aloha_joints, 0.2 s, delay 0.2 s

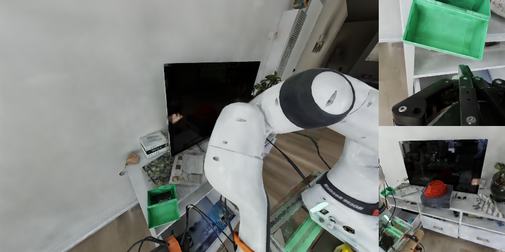R joints 49 68 42 -100 -99 92 -39, 542 -200 556, -16 -76 -63, -98 3 21, 0. Camera 579 -36 1157, -40 -75 -53, -89 45 4
[0.853, 1.192, 0.741, -1.746, -1.734, 1.613, -0.679, 0.00]

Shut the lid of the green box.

[0.861, 1.219, 0.755, -1.705, -1.739, 1.609, -0.670, 0.00]
